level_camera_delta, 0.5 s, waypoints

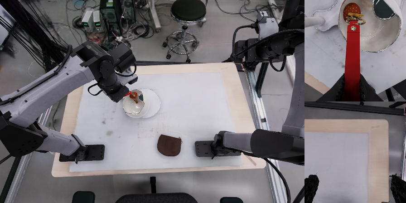R 323 422 356, -2 88 47, 100 1 3, 94. L -146 547 262, 0 100 4, 74 3 -67, 16. Camera 737, -1 92 40, 100 1 0

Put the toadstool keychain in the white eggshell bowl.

R500500500 L515550470479502515494
